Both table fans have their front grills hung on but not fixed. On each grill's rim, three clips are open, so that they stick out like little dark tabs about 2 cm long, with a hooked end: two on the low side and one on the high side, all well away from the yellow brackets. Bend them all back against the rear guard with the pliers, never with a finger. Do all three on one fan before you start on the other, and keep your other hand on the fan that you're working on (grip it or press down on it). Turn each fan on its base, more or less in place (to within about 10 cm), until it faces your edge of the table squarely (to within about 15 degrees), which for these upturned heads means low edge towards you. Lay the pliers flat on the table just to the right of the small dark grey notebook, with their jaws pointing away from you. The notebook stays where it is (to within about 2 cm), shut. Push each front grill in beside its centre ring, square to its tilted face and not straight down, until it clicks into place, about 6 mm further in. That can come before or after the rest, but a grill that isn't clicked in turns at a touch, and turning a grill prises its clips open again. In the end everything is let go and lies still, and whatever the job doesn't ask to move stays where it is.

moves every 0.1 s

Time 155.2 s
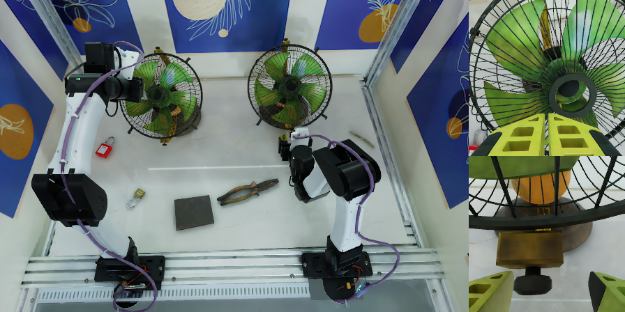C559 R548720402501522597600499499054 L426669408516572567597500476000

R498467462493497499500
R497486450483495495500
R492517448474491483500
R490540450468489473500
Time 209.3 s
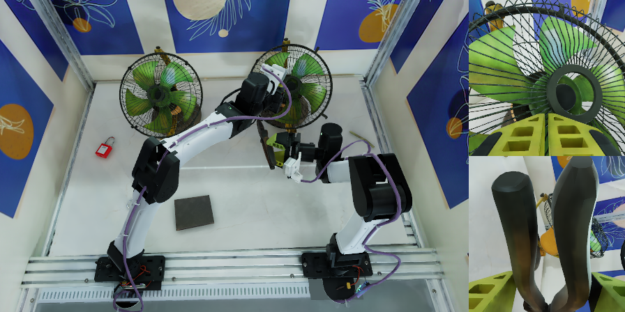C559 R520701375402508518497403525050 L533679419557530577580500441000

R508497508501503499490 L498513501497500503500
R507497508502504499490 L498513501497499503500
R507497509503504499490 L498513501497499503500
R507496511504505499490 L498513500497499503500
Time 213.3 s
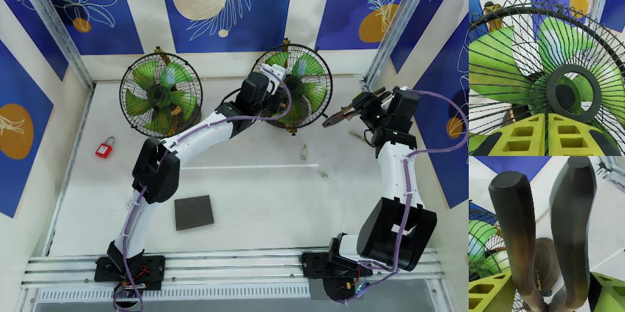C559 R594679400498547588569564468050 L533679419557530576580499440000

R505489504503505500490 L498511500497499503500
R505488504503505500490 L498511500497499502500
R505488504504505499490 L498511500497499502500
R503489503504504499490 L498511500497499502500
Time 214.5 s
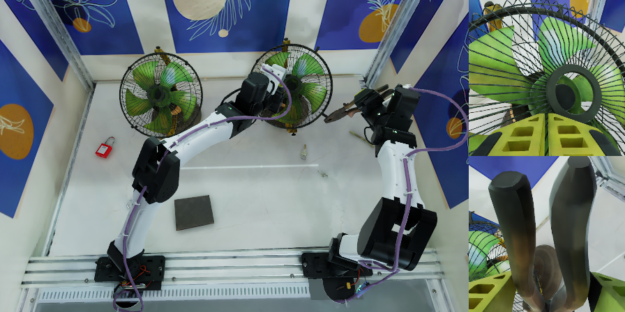C559 R595677401502545589568565466050 L533679419557530576580499440000

R499498499 L498511500497499503500
R499499499 L498511500497499502500
L498511500497499502500
L498510500497499502500
L498511500497499503500
L498511500497499503500
L498511500497499502500
L498511500497499502500
L498511500497499503500
L498511500497499503500
R500502505 L498511500497499502500
R501506511501499500490 L498511500497499502500
R502512514 L498511500497499503500
R504518516 L498511500497499503500
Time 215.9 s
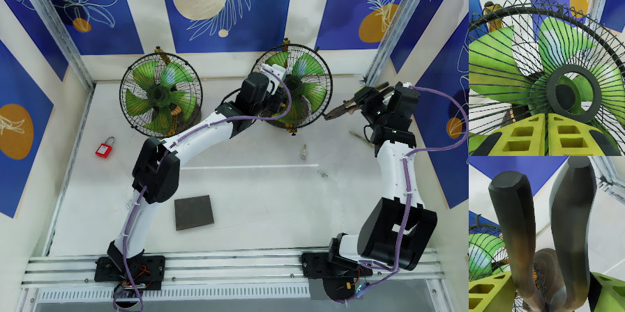C559 R595675403502541591569565469050 L533679419557530576580499440000

R503526516 L498511500497499503500
R502532514496500501490 L498511500497499502500
R500533512495500502490 L498511500497499502500
R499534510494501502490 L498511500497499502500
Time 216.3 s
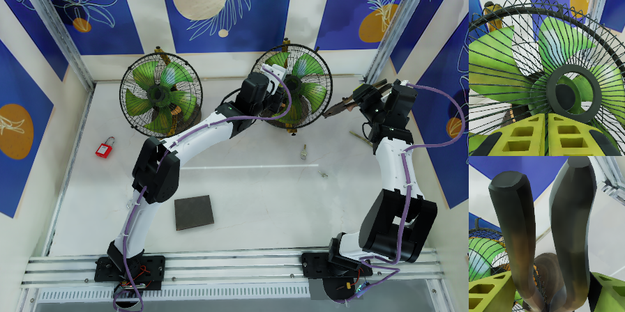C559 R595676406502539592570565471050 L533679419557530576580499440000

R496531509493501502490 L498511500497499503500
R493528508492501503490 L498511500497499503500
R492526507492500503490 L498511500497499503500
R491525507492500503490 L498511500497499502500
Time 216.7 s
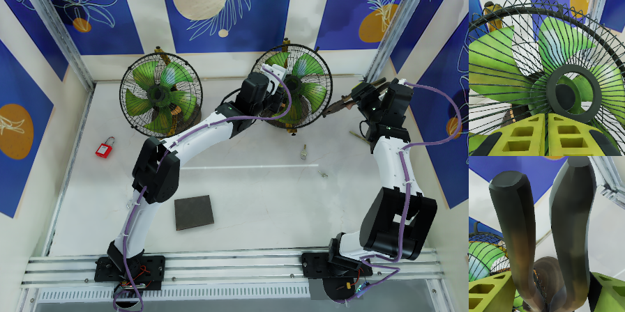C559 R595676408505539592570565469050 L533679419557530576580499440000

R491525507492499503490 L498511500497499502500
R490524507492498504490 L498511500497499503500
R489523507492497504490 L498511500497499503500
R487522508493496504490 L498511500497499502500
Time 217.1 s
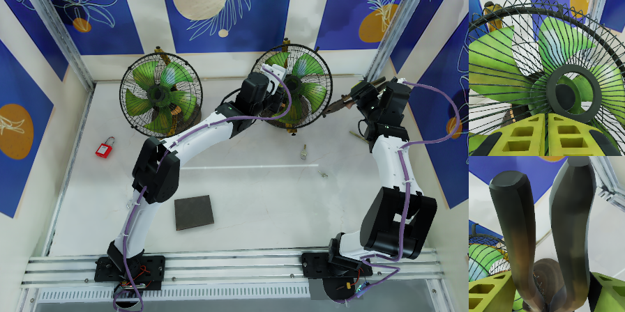C559 R595676408507539592570564468050 L533679419557530576580499440000

R491524504494495504490 L498511500497499502500
R495526501494494504490 L498511500497499502500
R507528497496494502490 L498511500497499503500
R519530492498494500490 L498511500497499503500
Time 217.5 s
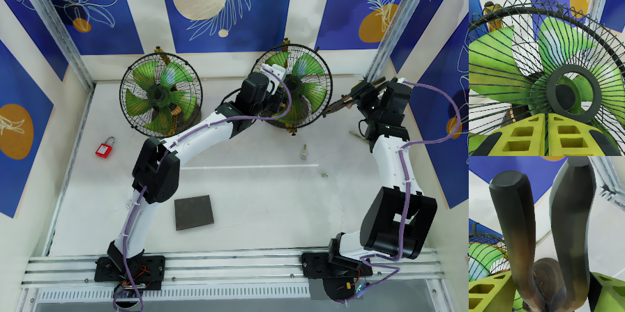C559 R595676408505539592570564469050 L533679419557530576580499440000

R533514498504497493490 L498511500497499503500
R543496504510501486490 L498511500497499502500
R537465515520501484490 L498511500497499502500
R529445521527499485490 L498511500497499503500
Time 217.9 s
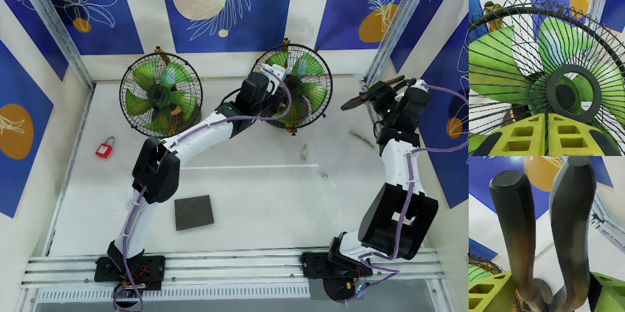C559 R608670408512526596575560474050 L533679419557530576580499440000

R514431528531495492490 L498511500497499503500
R503419532534491498490 L498511500497499502500
R486415536536485505490 L498511500497499502500
R474419537536480510490 L498511500497499502500
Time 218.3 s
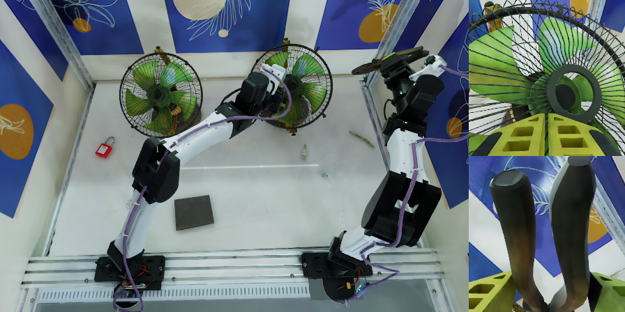C559 R610646417507492599578563499050 L533679419557530576580499440000

R461442540531475512490 L498511500497499503500
R450463543525471512490 L498511500497499503500
R455495540515476509490 L498511500497499503500
R466518536507482506490 L498511500497499502500
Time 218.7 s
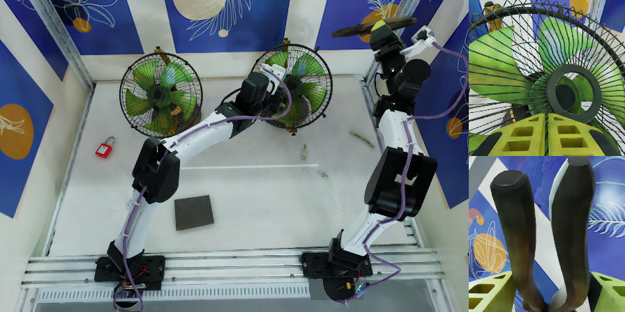C559 R594632429483466592567564536050 L533679419557530576580499440000

R484533529502491504490 L498511500497499502500
R498539526499497503490 L498511500497499502500
R505537522498500502490 L498511500497499503500
R506534520497501502490 L498511500497499503500
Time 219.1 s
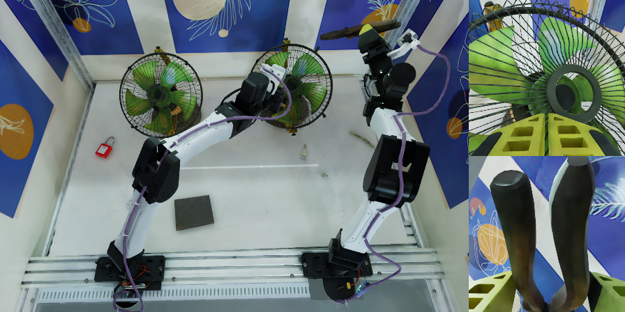C559 R591639435479464591564565541050 L533679419557530576580499440000

R505531517497501502490 L498511500497499503500
R504529516496501502490 L498511500497499502500
R505526514496501502490 L498511500497499502500
R506524513496501502490 L498511500497499502500
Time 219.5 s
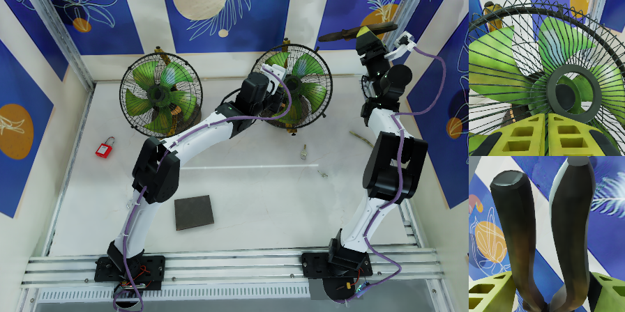C559 R590641436478463590564565542050 L533679419557530576580499440000

R506522512496501502490 L498511500497499503500
R506522512496501502490 L498511500497499503500
R506522512495501502490 L498511500497499503500
R506522512495501502490 L498511500497499502500
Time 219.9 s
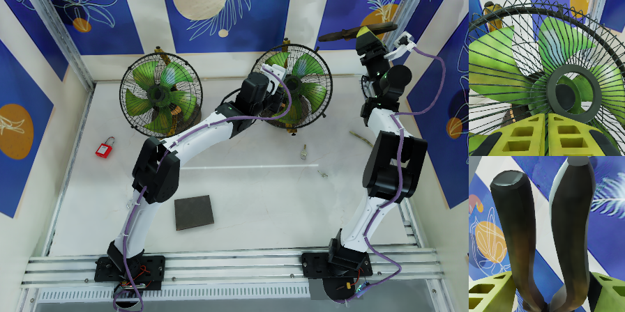C559 R591642437478463590564565542050 L533679419557530576580499440000

R506521511495501502490 L498511500497499502500
R505515507496501502490 L498511500497499502500
R504506503 L498511500497499503500
R503500500 L498511500497499503500
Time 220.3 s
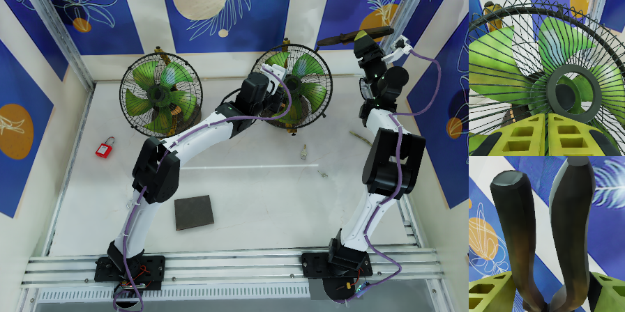C559 R591647439478466592563567540050 L533679419557530576580499440000

R502499500 L498511500497499503500
R502499500 L498511500497499502500
R503499500 L498511500497499502500
R502499500 L498511500497499503500
R502498499 L498511500497499503500
R501498499 L498511500497499503500
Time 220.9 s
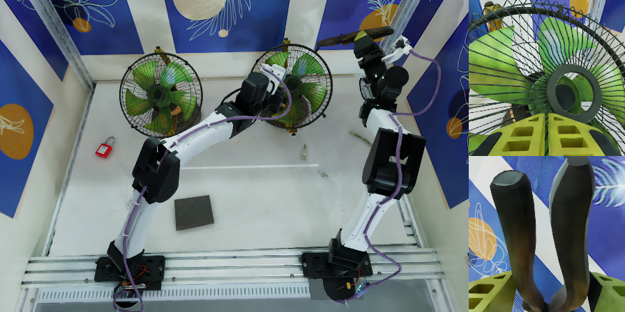C559 R592648440479467592563568539050 L533679419557530576580499440000

R501497499 L498511500497499502500
R500497499 L498511500497499502500
R500497499 L498511500497499502500
R500496498 L498511500497499503500
R500502502502501500490 L498511500497499503500
R499507505503501500490 L498511500497499503500
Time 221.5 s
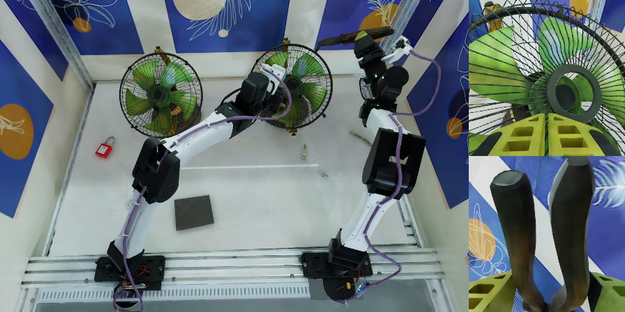C559 R592648440480467592563568538050 L533679419557530576580499440000

R500512508503501500490 L498510500497499502500
R499517511 L498511500497499502500
R498521512 L498511500497499502500
R497522511 L498511500497499503500
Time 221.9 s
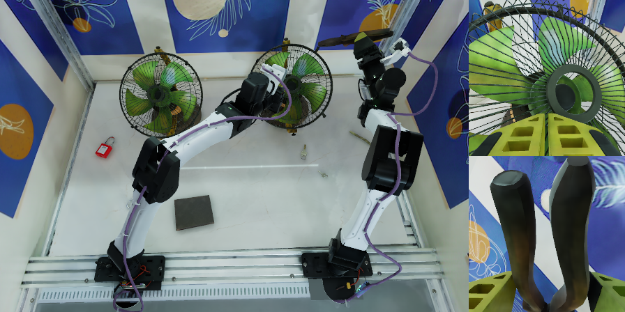C559 R593652442482467592563568537050 L533679419557530576580499440000

R495518509 L498511500497499503500
R495515507 L498511500497499502500
R491513503503499499490 L498511500497499502500
R488513499 L498511500497499502500
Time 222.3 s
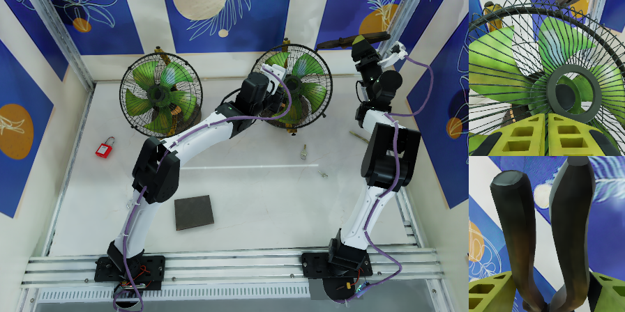C559 R593655444482466592563568537050 L533679419557530576580499440000

R485514497 L498511500497499503500
R484518495 L498512500497499503500
R487522495 L498511500497499503500
R490522496498499499490 L498511500497499502500
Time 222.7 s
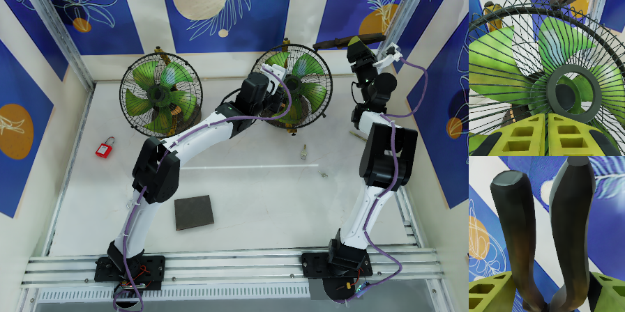C559 R590655443481464591562568539050 L533679419557530576580499440000

R492519496 L498511500497499502500
R492519496 L498511500497499502500
R491520496 L498511500497499503500
R490521496497499499490 L498511500497499503500
